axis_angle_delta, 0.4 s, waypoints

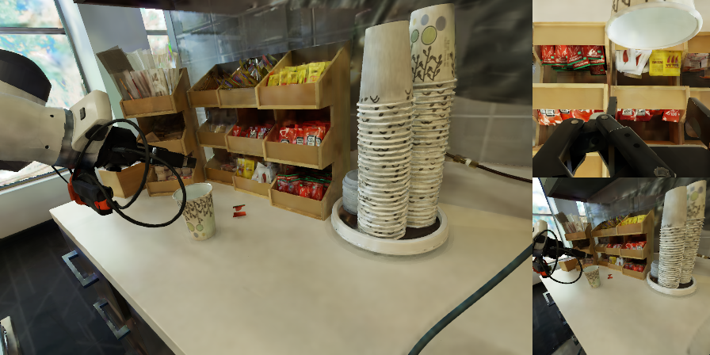R 467 -20 181, 88 1 -47, -1 100 0, 66. Camera 202 -516 338, 66 64 -38, 66 -74 -12

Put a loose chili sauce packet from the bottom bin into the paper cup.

position: 2.1 -0.1 -0.3; rotation: 0.19 0.86 -0.47 11.2; gripper: 2.3
